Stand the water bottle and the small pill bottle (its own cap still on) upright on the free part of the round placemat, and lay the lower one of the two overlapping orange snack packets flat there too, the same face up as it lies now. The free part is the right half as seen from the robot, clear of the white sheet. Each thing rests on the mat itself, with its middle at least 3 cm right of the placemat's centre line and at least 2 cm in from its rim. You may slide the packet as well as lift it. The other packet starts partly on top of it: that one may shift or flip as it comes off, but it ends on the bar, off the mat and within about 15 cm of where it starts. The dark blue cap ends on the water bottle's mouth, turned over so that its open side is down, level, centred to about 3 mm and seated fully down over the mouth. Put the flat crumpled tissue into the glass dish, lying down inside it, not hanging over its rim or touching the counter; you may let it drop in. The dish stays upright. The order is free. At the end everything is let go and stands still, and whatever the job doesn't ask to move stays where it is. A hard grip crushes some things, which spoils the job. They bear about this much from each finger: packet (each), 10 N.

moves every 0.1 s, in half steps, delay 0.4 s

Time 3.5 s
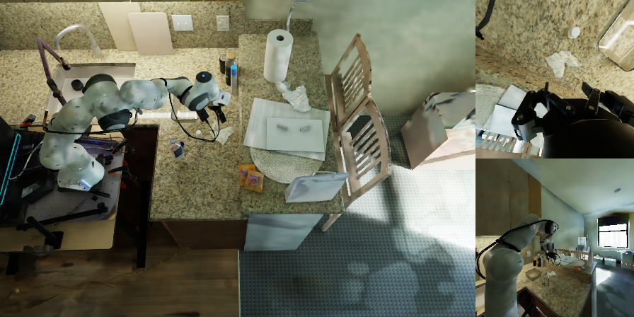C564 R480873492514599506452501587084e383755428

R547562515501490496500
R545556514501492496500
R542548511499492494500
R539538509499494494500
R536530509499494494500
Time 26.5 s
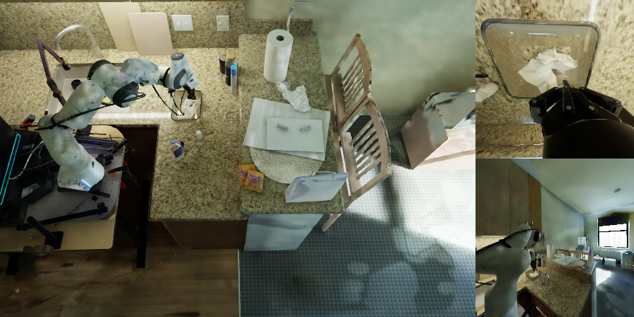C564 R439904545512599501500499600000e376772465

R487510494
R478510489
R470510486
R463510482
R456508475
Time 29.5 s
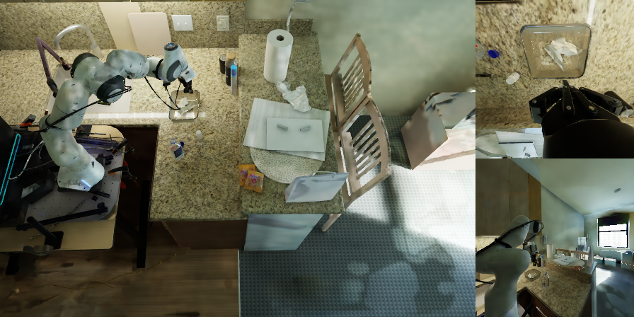C564 R438879538514599500502499600000e369753456

R502506504
R503504505
R505504507
R505504507
R505504507
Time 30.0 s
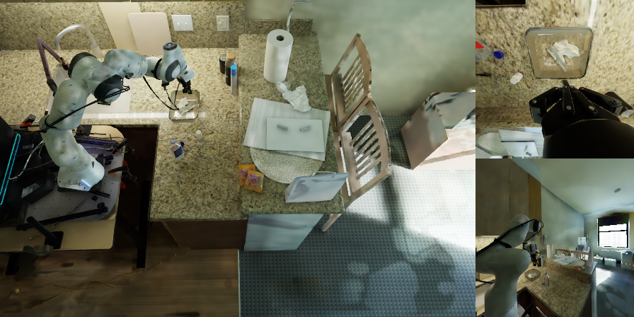C564 R437878536514599500501500600000e368751455

R505504507
R505504507
R505504507
R505504507
R505504507
R503502505
R502502504
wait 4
R515498481500500497500
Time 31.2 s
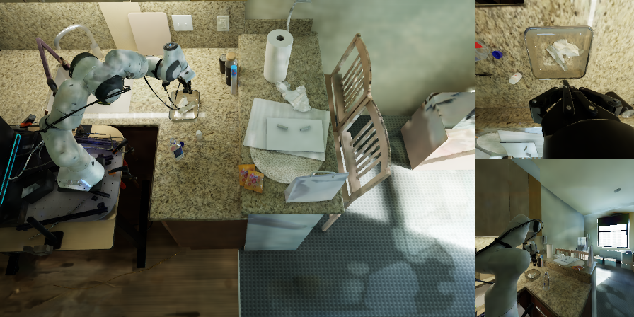C564 R437879536514599500501500600000e369751455

R532498461499502494500
R549496437499502492500
R561494418499502489500
R565492408499500486500
R561490403499498486500
R555488401497498485500
R551484400497496485500
R532482420497496487500
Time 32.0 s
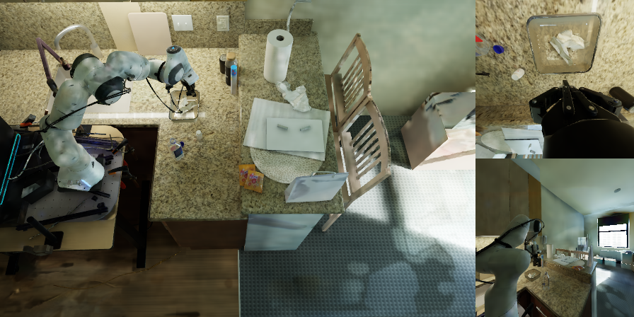C564 R445879531516599500504500600000e370752454

R532480420499496489500
R534480417497496487500
R542480408497498487500
R530482422496498489500
R532484420498496490500
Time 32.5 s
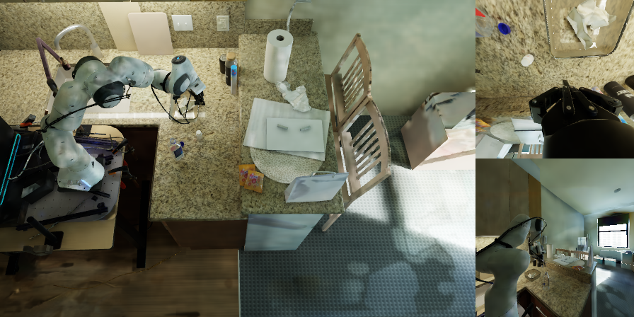C564 R457879517523597499505500600000e372751450

R533484418497496487500
R539482411497496487500
R529484423498496490500
R530482422498498490500
R533482421499498489500
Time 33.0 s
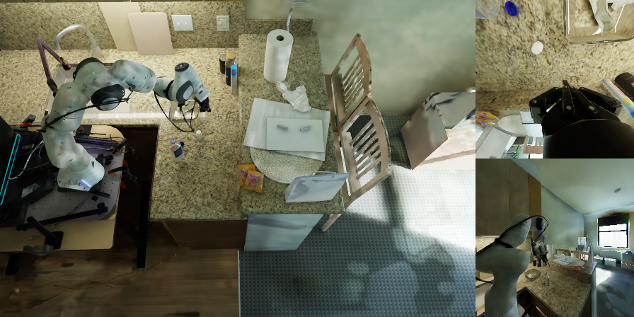C564 R466879505529596498506500600000e373750446

R540482414497496487500
R527486426498496490500
R529486423498496490500
R532488423499496489500
R540488416499496489500
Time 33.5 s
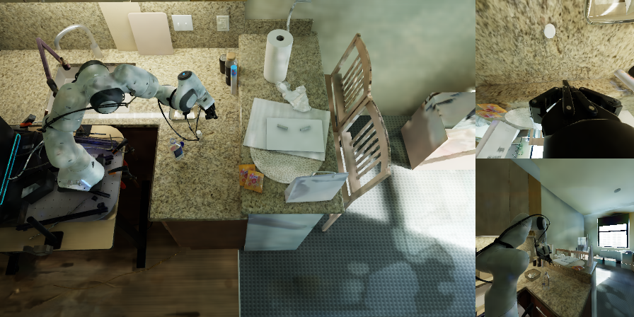C564 R475878493535594497507500600000e374750443

R530492432498496490500
R533494431498496490500
R537496429499496489500
R545498423499498489500
R537500435499498492500
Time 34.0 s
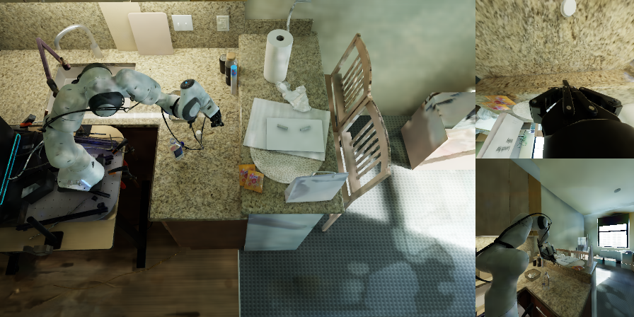C564 R484876480541591496508500600000e376750440

R543500435499496492500
R550498432499496489500
R559498424499496486500
R548500438499496489500
R551500438499496489500
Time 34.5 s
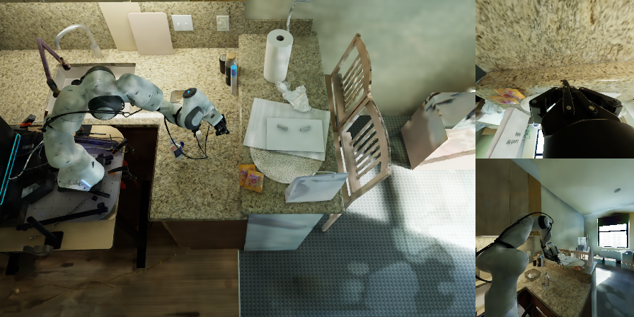C564 R491875468545589495509501600000e378751437

R555500436499496489500
R562498427497496487500
R549498440498496490500
R552500436498496490500
R554498433499496489500
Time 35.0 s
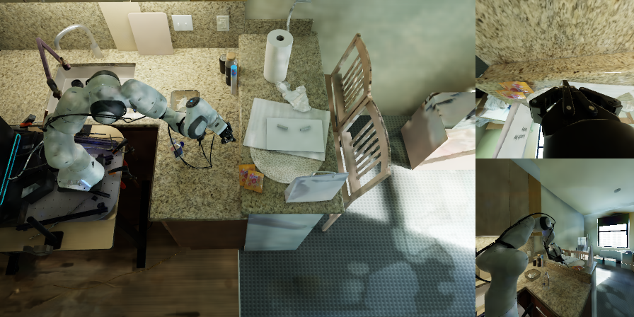C564 R500874457551586495510500599000e381753434

R562498427497496487500
R551498438499496489500
R551500438499496489500
R548500444499494489500
R547498445498494490500
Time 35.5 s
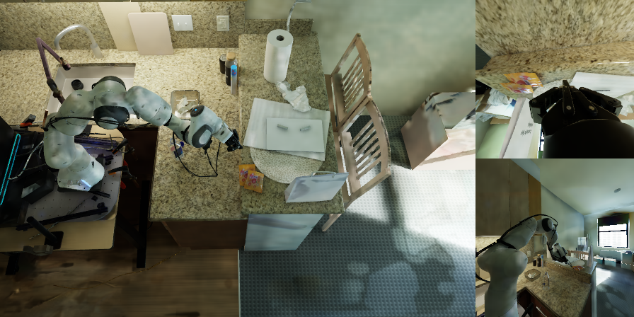C564 R509873445555583494511500599000e384757431

R543498450498496490500
R537500458499496492500
R531500468498496493500
R526500472498494493500
R522498476499494494500
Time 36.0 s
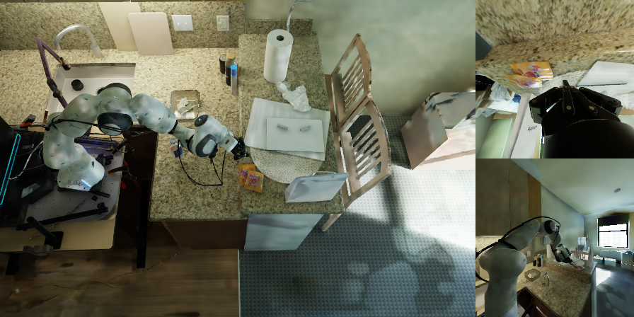C564 R517873434559580493512500599000e388761427

R519498477499496494500
R519498477499496494500
R518498478498496496500
R518498478498496496500
R512500482498496496500
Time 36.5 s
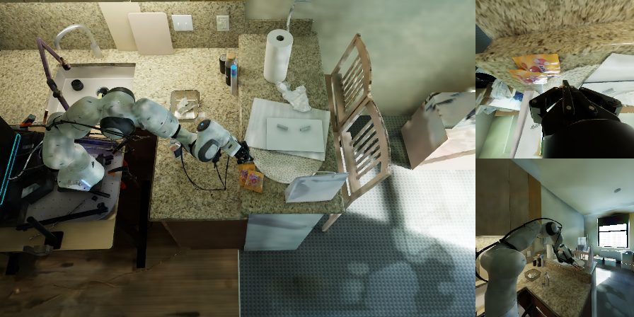C564 R521873429562578493512500599000e390764425

R509500486
R505500491
R505500491
R505498491
R504498493
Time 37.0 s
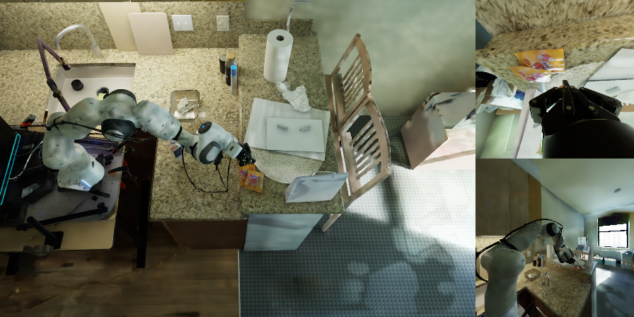C564 R524873427563577492513500599000e391766423

R502500494
hold
hold
hold
hold
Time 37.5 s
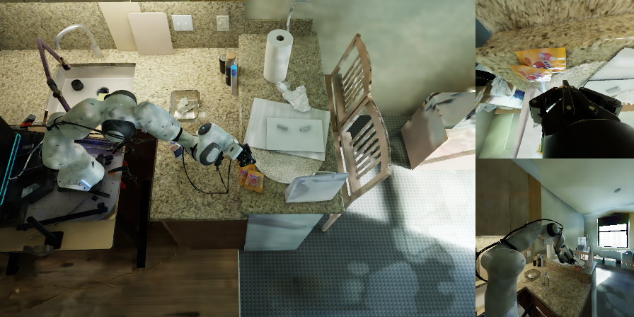C564 R524873426564577493511500599000e391766423

hold
R495512493
R491524482
R492532478
R493536477
R497528475
R502516473
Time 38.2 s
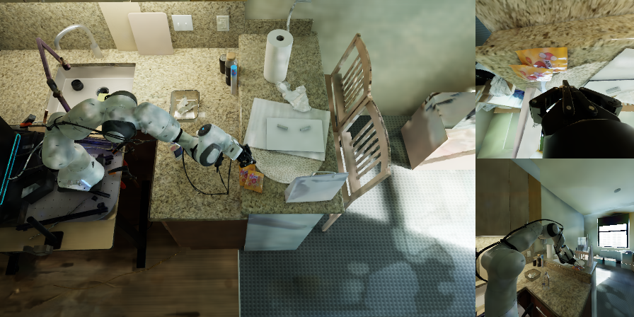C564 R524873425564577493510501599000e391767422

R505504468
R508500462
R508498462
R506500464
R505502478
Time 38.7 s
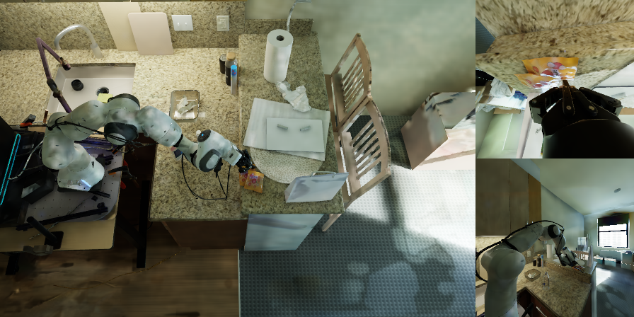C564 R523879421564577493510501599000e393770421

R505502481
R504502485
R504502485
R503502490
R503502487
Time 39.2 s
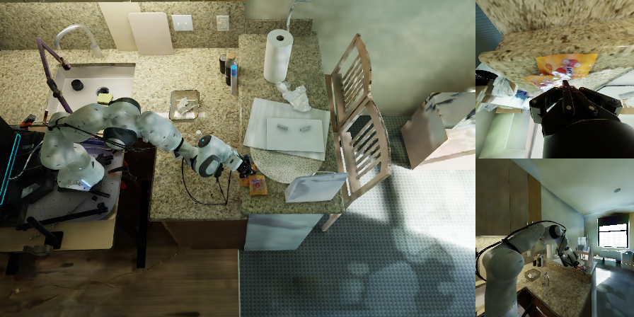C564 R524879414564576492511501599000e393770417

R503502487
R504502485
R503502487
R502502491
R501502496
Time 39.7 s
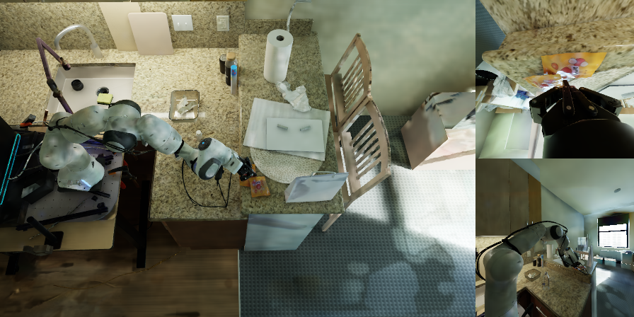C564 R525879411564576492511501599000e393771415

hold
R500504503
R500504503
hold
hold
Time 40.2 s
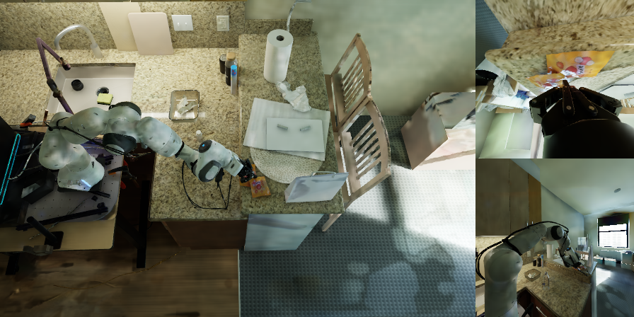C564 R525879409564576492511501599000e393772413

hold
hold
hold
hold
hold
R504502488
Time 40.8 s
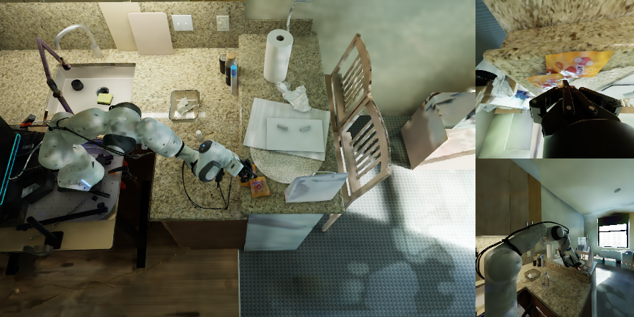C564 R526879409564576493510500599000e394772412

R509506479
R515508469
R519512464
R522514461
R520516462
R522516464
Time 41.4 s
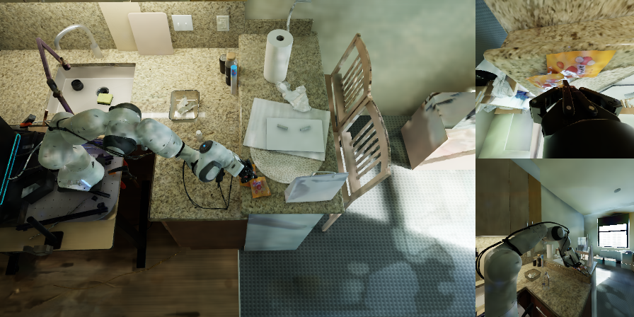C564 R526879408564577493510500599000e394772411

R521514465
R521514465
R521512465
R522512466
R522512466
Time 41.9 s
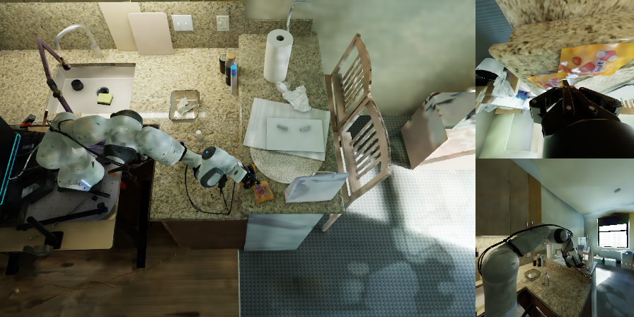C564 R529880401564577493511500599000e394776405

R516512480
R510512490
R497492510
R486470527
R461456541501496498514
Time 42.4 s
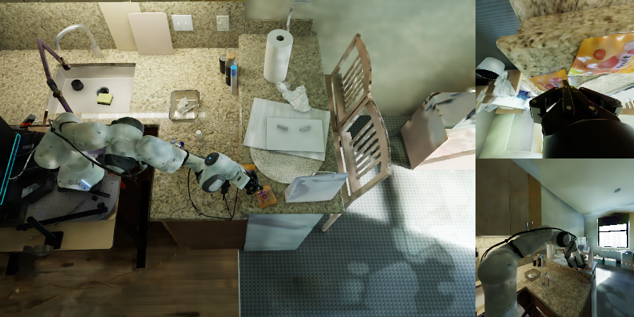C564 R533881394564576493511501599000e395780399

R435446551501494498511
R420448551501492498508
R398462549503492497517
R386472549502492494519
R376484548502492494516
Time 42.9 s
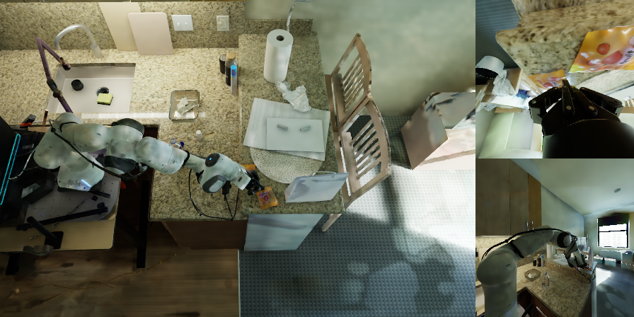C564 R533879395565575494509500600008e394780399

R377486549504494495523
R389482544505496497517
R405476534507500495514
R417474523507502495505
R430472513507502495500
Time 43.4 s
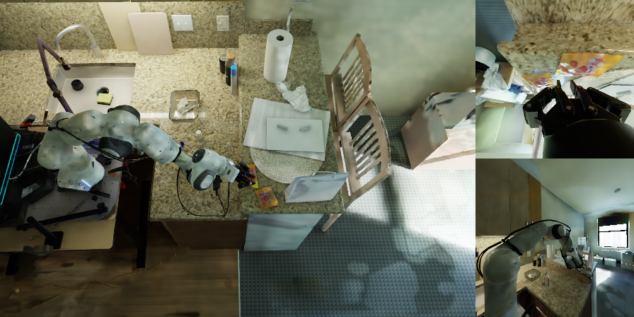C564 R521876404569572499499502600032e392770409

R440472508504502495509
R449470502502502494509
R456470500502502494509e477460509
R459470503e478462505
R459470503
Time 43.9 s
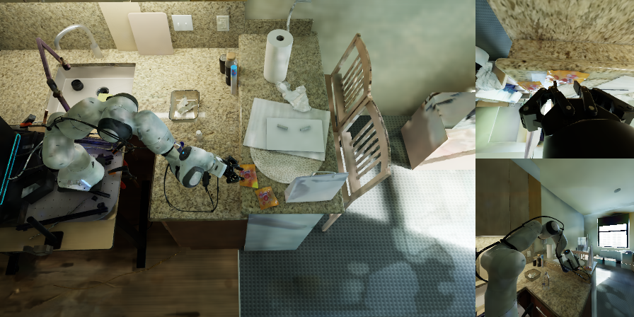C564 R509877412570571504494501600047e390765421

R461470504504502495500
R463470501
R468472498
R474472497
R480472496
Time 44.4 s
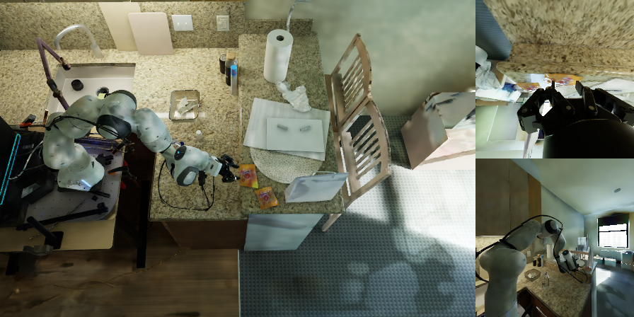C564 R505877413571570505493501600057e389763423

R483472496
R483472496
R483472496
R481476498
R481486498
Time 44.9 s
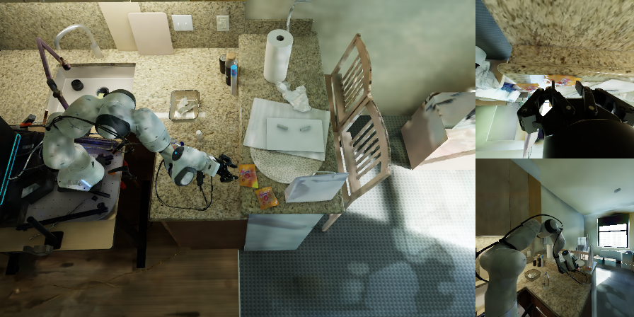C564 R503877414572570506492500600057e389762423

R485494496
R491502495
R497504495
R503506497
R506504499
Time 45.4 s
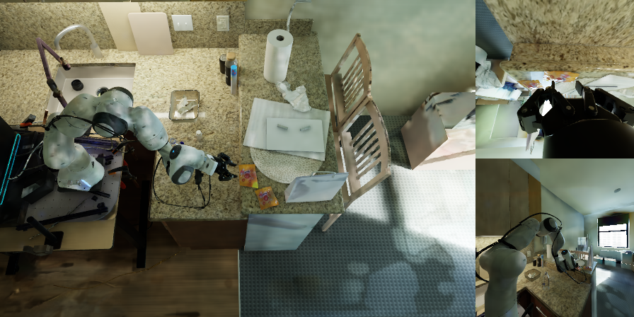C564 R501873414573568505494499600057e387760423

R507502501
R507504501
R507504501
R507504501
R507504501
R507504501
R507502498
R507504498
R506504499
R503504500
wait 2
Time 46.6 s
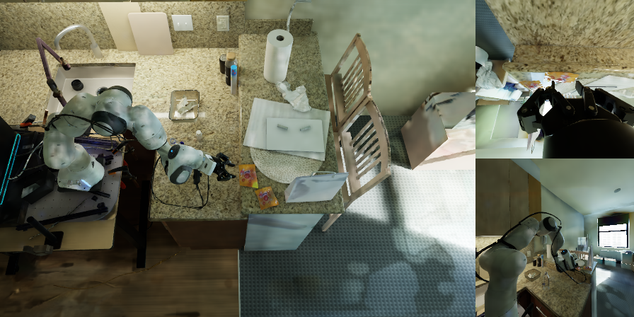C564 R500873413573569505494499600057e387759423

hold
hold
hold
R507520498499498507500
R515544497498498512500
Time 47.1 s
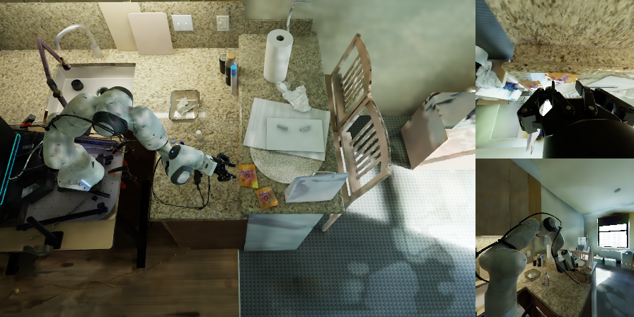C564 R501874413573568505494500600057e387760423

R518560497499498514500
R523566498500498513500
R531552500502500510500
R539538503502500507500e519532461
R545522508
R548510508
R549504506
R551506508
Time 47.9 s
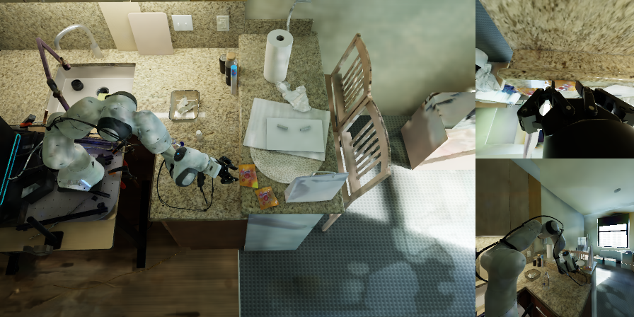C564 R503882413569572504493501600057e390765421

R551508508
R552508509
R552508509
R552510509
R552506506499498502500
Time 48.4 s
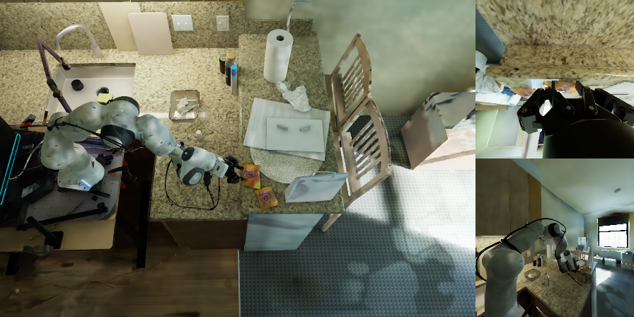C564 R511883415569572505494499600057e392768417

R552504506498498499500
R552504506497498497500
R552506506497496497500
R539508503
R537510502
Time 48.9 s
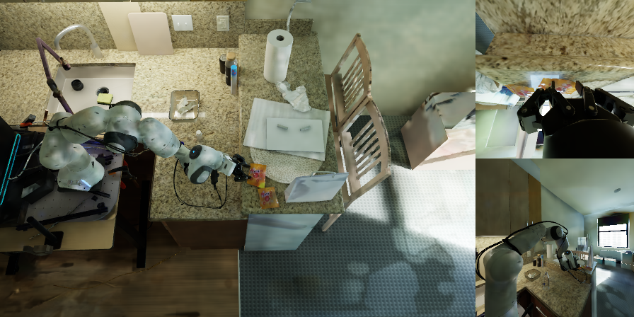C564 R520882417569572505494499600057e394772414

R534510499
R533510498
R525510497
R524512496
R523512498
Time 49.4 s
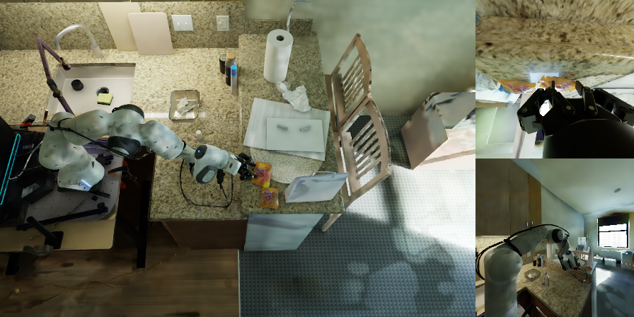C564 R527881418571570506494499600057e395777413

R524512499
R525512497
R523512498
R517512498
R511512496
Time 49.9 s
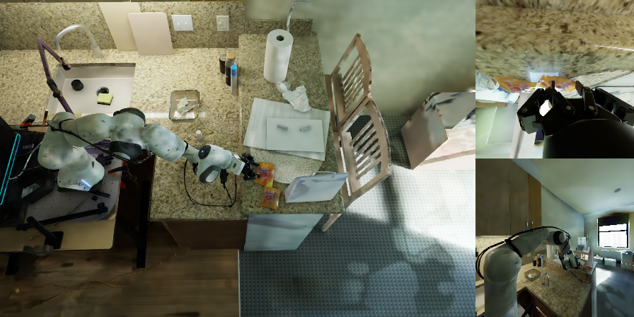C564 R531881418572570506494498600057e396780411

R505514497496498505500
R504512495496498505500
R503512497496498505500
R503512497
R501512496
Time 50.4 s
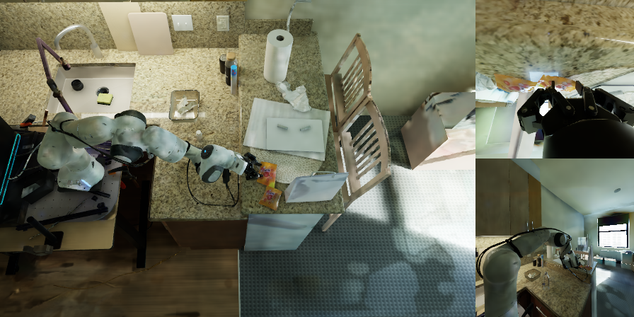C564 R533881418572569506494498600057e397782409

R500512497
R500512497
R493498496
R484484495
R479486494501508498500
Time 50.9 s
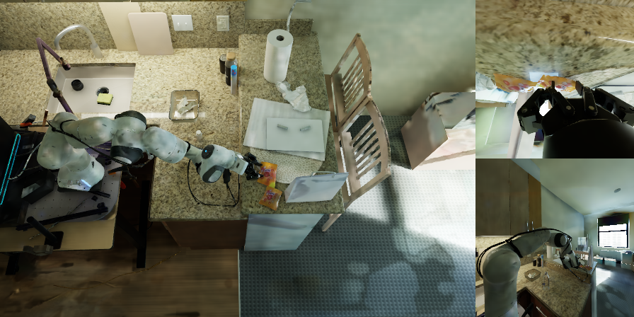C564 R534881418571570506493498600057e397782410

R472486493504518493500
R466488491509526489511
R463490495512532489511
R463488495513532487508
R465488492514530486500
R469488488514530486500
R474490484510522490500
R480488484508514494500
